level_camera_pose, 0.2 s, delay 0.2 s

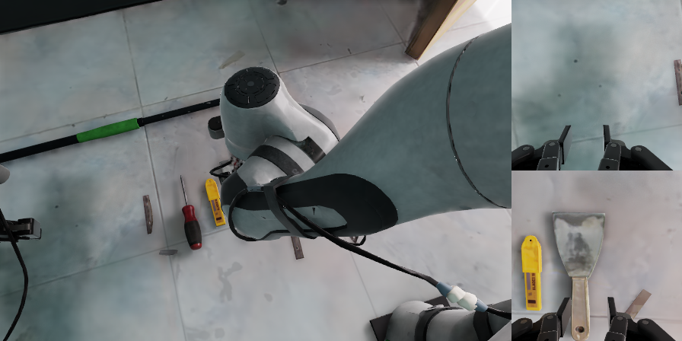R -10 677 250, 0 100 1, 95 0 32, 44. L -437 605 127, -2 99 13, 99 0 11, 38. Camera 755, -1 92 39, 100 1 0
R498669312500600501595500532044 L391651282498599513599500511038

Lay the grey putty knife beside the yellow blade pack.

R515659316500600500595500531044
